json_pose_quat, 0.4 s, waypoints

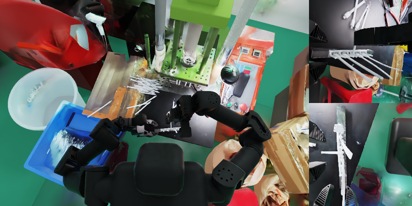R 328 -72 54, -1 21 -98, -9 97 21, 34. L 293 15 31, 5 -76 -64, -100 -5 -1, 36. Camera 2 2 1146, 37 2 -93, 0 -100 -2
{"right": {"position": [0.328, -0.072, 0.054], "rotation": [0.002, -0.047, 0.993, 0.107], "gripper": 0.034}, "left": {"position": [0.293, 0.015, 0.031], "rotation": [0.288, 0.657, -0.624, 0.309], "gripper": 0.036}}

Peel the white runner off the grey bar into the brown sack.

{"right": {"position": [0.323, -0.068, 0.036], "rotation": [-0.003, -0.054, 0.993, 0.105], "gripper": 0.033}, "left": {"position": [0.292, 0.012, 0.023], "rotation": [0.291, 0.657, -0.625, 0.305]}}
